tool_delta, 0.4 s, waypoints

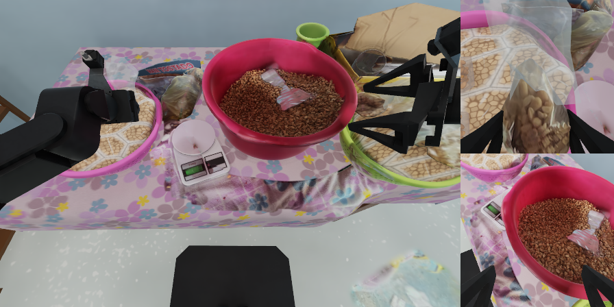R 224 222 222, -65 59 49, 50 -16 85, 85. L -263 349 335, -7 74 67, 99 0 10, 58. Base. Camera 529, 1 86 51, 100 -1 0

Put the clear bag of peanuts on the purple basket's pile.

R500500501500500499501 L485475511500500500494 B500500500
